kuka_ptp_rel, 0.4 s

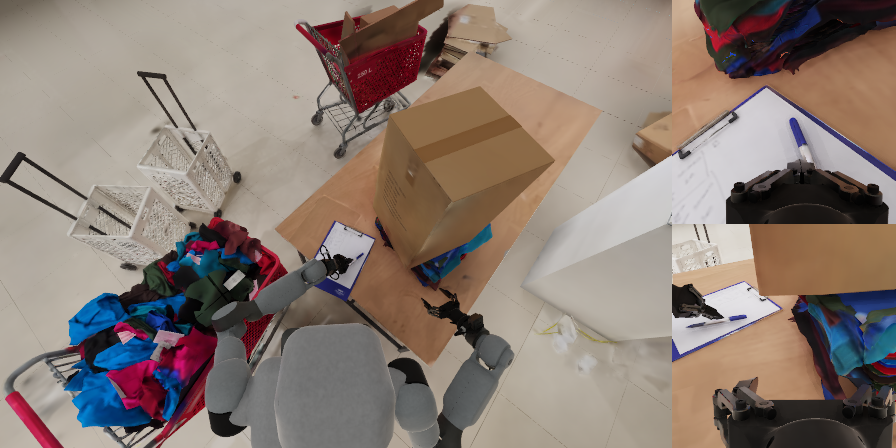R joints 83 -73 -87 116 5 -30 -79, 295 -443 154, 74 33 -59, 40 -92 -3, 89. L joints 21 -70 40 -83 -17 35 14, 510 -148 12, 40 -62 -67, -91 -32 -25, 1. Camera 61 -41 1284, 45 -3 -89, -6 -100 0

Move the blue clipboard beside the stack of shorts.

L: PTP_REL {A1 -0.08, A2 -0.13, A3 -0.01, A4 0.04, A5 -0.05, A6 -0.43, A7 0.33}
L: GRIP(1.9)
